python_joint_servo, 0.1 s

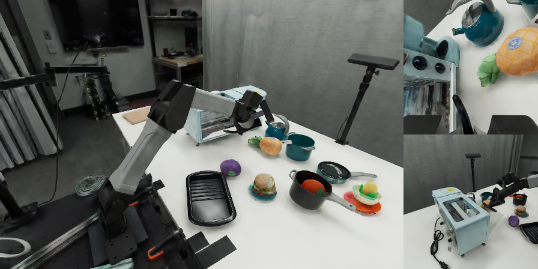R joints 4 135 110 -16 -22 39, 591 135 126, 67 43 -61, -13 -74 -66, 15. Camera 15 -458 564, 46 74 -49, 84 -54 -3
arm.servo_j([0.077, 2.357, 1.922, -0.276, -0.386, 0.675])
arm.gripper.move(0.015)

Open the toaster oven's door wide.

arm.servo_j([-0.006, 2.474, 1.954, -0.187, -0.717, 0.729])
arm.gripper.move(0.011)
